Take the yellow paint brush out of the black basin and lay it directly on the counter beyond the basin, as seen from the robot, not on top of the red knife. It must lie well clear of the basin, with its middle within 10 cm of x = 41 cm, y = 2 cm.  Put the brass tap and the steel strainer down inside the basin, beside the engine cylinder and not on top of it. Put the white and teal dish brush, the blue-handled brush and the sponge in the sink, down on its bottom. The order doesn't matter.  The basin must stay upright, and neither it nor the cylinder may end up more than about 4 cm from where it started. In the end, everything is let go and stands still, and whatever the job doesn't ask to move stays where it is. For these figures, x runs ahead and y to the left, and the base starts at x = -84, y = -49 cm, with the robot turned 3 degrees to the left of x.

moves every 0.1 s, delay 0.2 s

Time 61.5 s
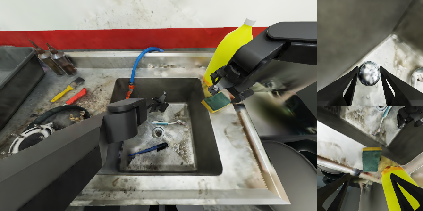C560 R568594320511599508453498588096e623516286 L514677359544574551575501434052e465581293

L531437477498484491490e443512486
L521424485498475493490e456510486
L512414495499470494490
L505404501500475496490
L504403503500484496490
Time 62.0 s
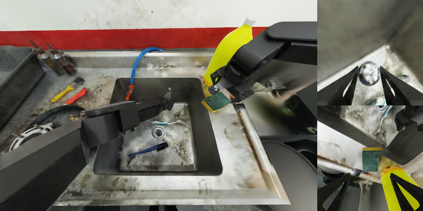C560 R568594320511599508453498588096e623516286 L519657355529574560591498458052e449582293

L501407509502491497490
L493411515503492499490e488472520
L481418511501493500490e481469519
L472425506498492499490
L454429509498492500490
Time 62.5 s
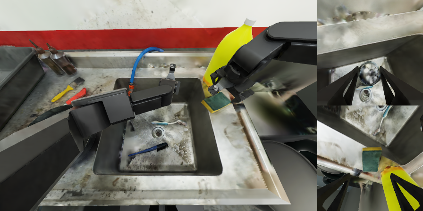C560 R568594320511599508453498588096e623516286 L516619355515577562598498479052e441572299

L445432510499493501490
L436445504496494501490
L434455500494495501490
L430460496494494500490
L430461493494493499490
